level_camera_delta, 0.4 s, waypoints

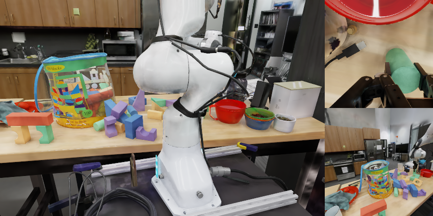R 236 365 1016, 0 100 0, -93 0 -36, 37. Camera 421, 0 37 93, 100 0 0

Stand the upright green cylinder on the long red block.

R500480500501500500463
